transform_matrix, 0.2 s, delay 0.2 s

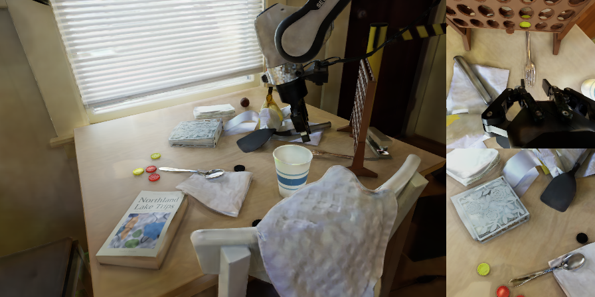R 539 65 69, -29 -15 -95, -47 88 0, 45. Camera 171 734 439, 64 -60 -48, -71 -70 -8
matrix: -0.837 -0.466 -0.287 0.539 -0.440 0.885 -0.154 0.065 0.325 -0.003 -0.946 0.069; gripper: 0.045

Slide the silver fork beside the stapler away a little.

matrix: -0.839 -0.465 -0.284 0.537 -0.439 0.886 -0.152 0.065 0.322 -0.003 -0.947 0.068
